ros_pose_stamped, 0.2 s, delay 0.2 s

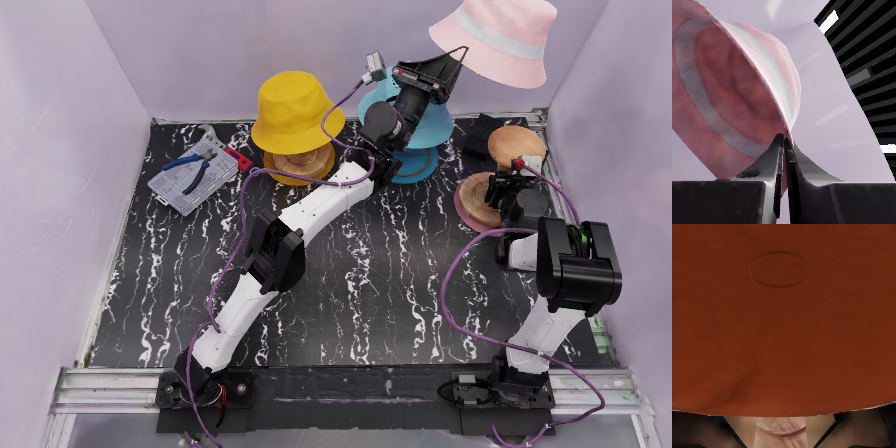R 462 -360 106, 99 -9 -9, -9 -100 0, 31. L 487 -187 446, 71 -45 55, -43 35 84, 0. Camera -156 16 958, 50 2 -86, 0 -100 -2
right_pose: {position: {x: 0.4624, y: -0.3598, z: 0.1063}, orientation: {x: 0.737, y: -0.032, z: 0.674, w: 0.028}}
right_gripper: {position: 0.0312}
left_pose: {position: {x: 0.4870, y: -0.1869, z: 0.4457}, orientation: {x: 0.409, y: 0.242, z: 0.400, w: 0.784}}
left_gripper: {position: 0.0004}

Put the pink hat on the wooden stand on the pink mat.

right_pose: {position: {x: 0.4569, y: -0.3656, z: 0.1276}, orientation: {x: 0.717, y: -0.039, z: 0.695, w: 0.039}}
right_gripper: {position: 0.0000}
left_pose: {position: {x: 0.4870, y: -0.1870, z: 0.4456}, orientation: {x: 0.409, y: 0.242, z: 0.399, w: 0.784}}
left_gripper: {position: 0.0000}
